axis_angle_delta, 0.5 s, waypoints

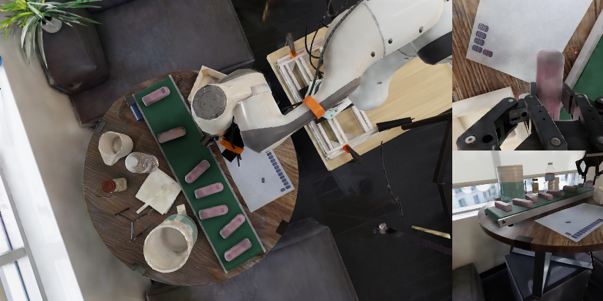R 473 -28 107, -3 3 -100, 91 41 -1, 30. Camera 510 96 963, -3 -7 -100, -89 45 0

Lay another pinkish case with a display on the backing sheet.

position: -6.1 3.9 -7.8; rotation: -0.09 -0.05 -0.99 22.4; gripper: 0.0
